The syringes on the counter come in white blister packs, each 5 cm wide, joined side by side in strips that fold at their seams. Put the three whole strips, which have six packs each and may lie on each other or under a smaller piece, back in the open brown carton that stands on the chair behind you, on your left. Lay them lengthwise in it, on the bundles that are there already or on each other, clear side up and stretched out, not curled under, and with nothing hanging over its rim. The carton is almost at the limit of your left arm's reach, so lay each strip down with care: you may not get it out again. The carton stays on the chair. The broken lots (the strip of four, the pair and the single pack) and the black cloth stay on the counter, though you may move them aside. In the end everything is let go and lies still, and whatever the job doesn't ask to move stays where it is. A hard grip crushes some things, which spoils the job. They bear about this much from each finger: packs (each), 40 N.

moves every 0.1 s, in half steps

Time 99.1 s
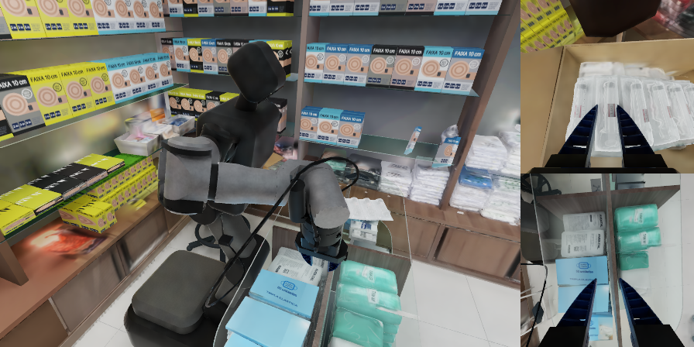C529 R541643385513595528591499458042e469561365 L413718650471576558590500544032e461628563

L500502498498500498514
L500502498498500498512
L498500500500500500510
hold
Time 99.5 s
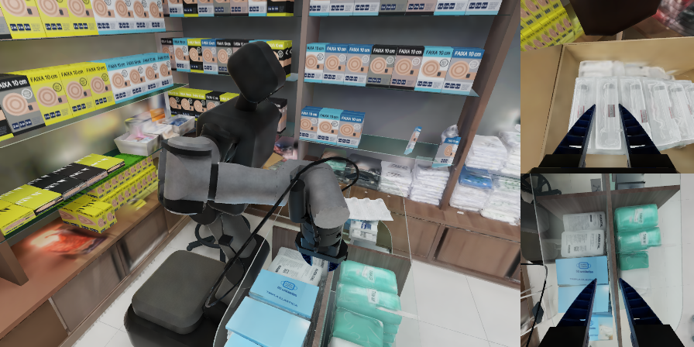C529 R541643385513595528591499458042e469561365 L413718649472577557590500544042e461627563

hold
hold
L494470522
L489440543
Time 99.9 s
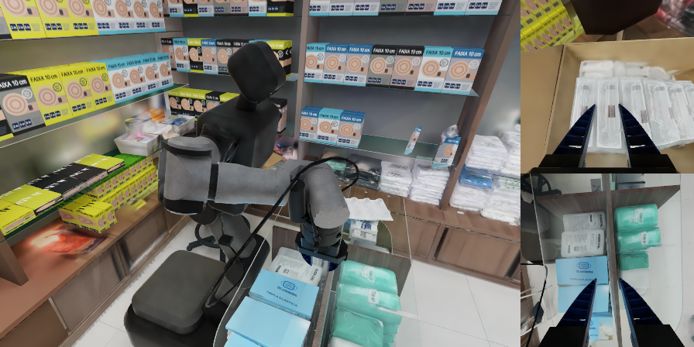C529 R541643385513595528591499458042e469561365 L412716651472578556589500545042e460626564

L498418560
L513420554
L531426551
L539428549
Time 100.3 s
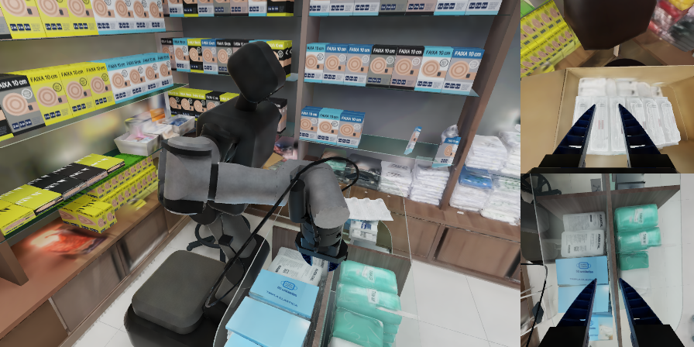C529 R541643385513595528591499458042e469561365 L416701661471577556589500545042e457622565

L545428550
L545426550
L527452531
L507482513
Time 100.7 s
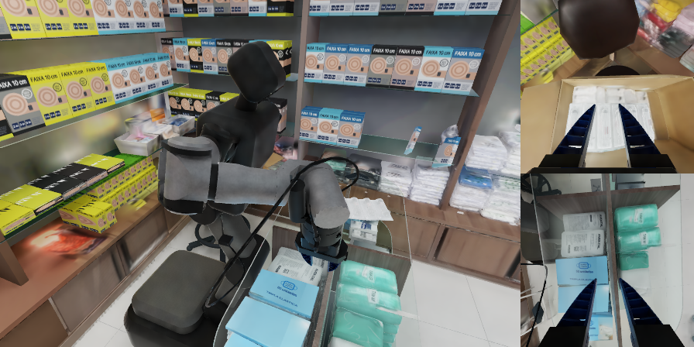C529 R541643385513595528591499458042e469561365 L423690669472577557590500544042e456619567

hold
hold
hold
hold
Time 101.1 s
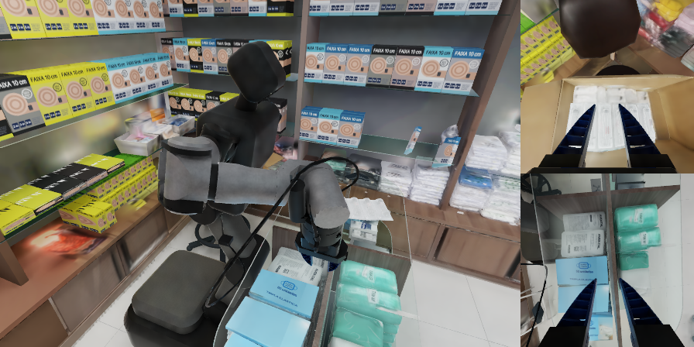C529 R541643385513595528591499458042e469561365 L422690669472577557590500544042e456619567

hold
hold
hold
hold
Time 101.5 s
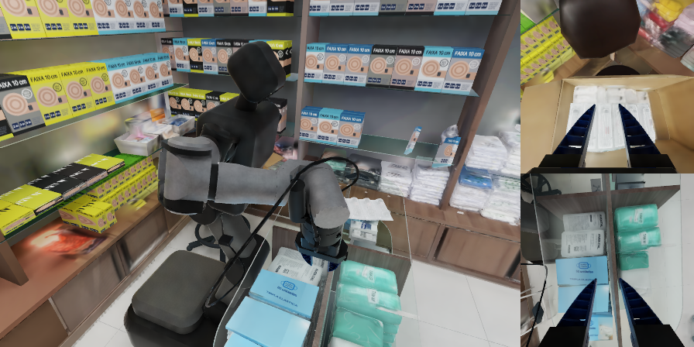C529 R541643385513595528591499458042e469561365 L422690669472577557590500544042e456619567

hold
hold
hold
hold
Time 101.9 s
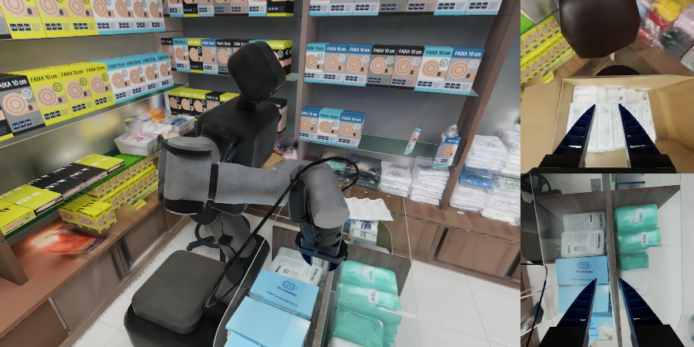C529 R541643385513595528591499458042e469561365 L422690669472577557590500544042e456619567

hold
hold
hold
hold
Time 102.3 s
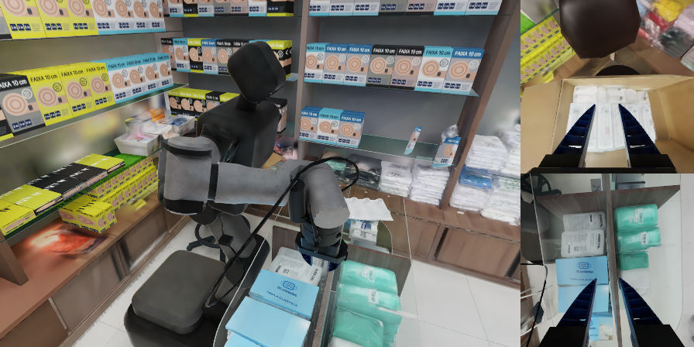C529 R541643385513595528591499458042e469561365 L422690669472577557590500544042e456619567

done
